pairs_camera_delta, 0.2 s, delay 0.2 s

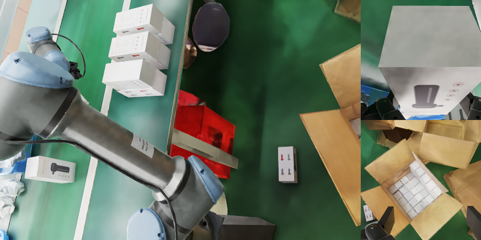R 385 -2 294, 61 -19 77, 79 20 -58, 88. L -445 -35 1184, -1 74 67, 62 53 -58, 74. Camera 1584, -51 -27 -81

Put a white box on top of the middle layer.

L: position x=+70 y=-148 z=-110 rotation rx=+14.0 ry=+7.7 rz=+20.4 grip=-1
